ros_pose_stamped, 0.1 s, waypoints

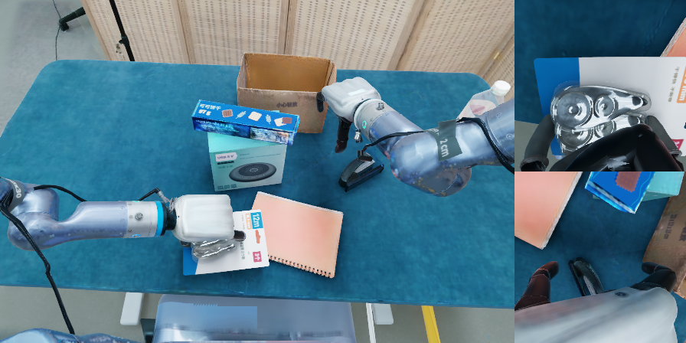R 468 -129 175, 6 8 -100, 95 30 8, 95, tips 10 73 135, 4 154 141, -8 83 87, -26 81 81, -40 82 67. L 256 97 71, -16 1 -99, 19 -98 -4, 82, tips 19 82 125, 32 152 135, 33 87 88, 41 86 64, 54 83 51. Camera 0 0 697, 56 2 -83, 6 -100 1
right_pose: {position: {x: 0.4684, y: -0.1295, z: 0.1746}, orientation: {x: 0.591, y: 0.805, z: 0.049, w: 0.001}}
right_gripper: {position: 0.0950}
right_thumb: {thumb_x: 0.0097, thumb_y: 0.0735, thumb_z: 0.1346}
right_index: {index_x: 0.0043, index_y: 0.1535, index_z: 0.1409}
right_middle: {middle_x: -0.0084, middle_y: 0.0826, middle_z: 0.0871}
right_ring: {ring_x: -0.0258, ring_y: 0.0811, ring_z: 0.0814}
right_little: {little_x: -0.0404, little_y: 0.0820, little_z: 0.0666}
left_pose: {position: {x: 0.2563, y: 0.0971, z: 0.0714}, orientation: {x: -0.992, y: -0.095, z: 0.078, w: 0.012}}
left_gripper: {position: 0.0825}
left_thumb: {thumb_x: 0.0191, thumb_y: 0.0825, thumb_z: 0.1254}
left_index: {index_x: 0.0322, index_y: 0.1517, index_z: 0.1348}
left_middle: {middle_x: 0.0333, middle_y: 0.0869, middle_z: 0.0877}
left_ring: {ring_x: 0.0406, ring_y: 0.0856, ring_z: 0.0639}
left_little: {little_x: 0.0540, little_y: 0.0825, little_z: 0.0515}

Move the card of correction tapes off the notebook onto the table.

right_pose: {position: {x: 0.4613, y: -0.0997, z: 0.1999}, orientation: {x: 0.621, y: 0.781, z: 0.067, w: 0.002}}
right_gripper: {position: 0.0902}
right_thumb: {thumb_x: 0.0097, thumb_y: 0.0751, thumb_z: 0.1337}
right_index: {index_x: 0.0041, index_y: 0.1519, index_z: 0.1412}
left_pose: {position: {x: 0.2501, y: 0.1315, z: 0.0679}, orientation: {x: -0.986, y: -0.149, z: 0.077, w: 0.013}}
left_gripper: {position: 0.0383}
left_thumb: {thumb_x: 0.0191, thumb_y: 0.0819, thumb_z: 0.1258}
left_index: {index_x: 0.0323, index_y: 0.1512, index_z: 0.1349}
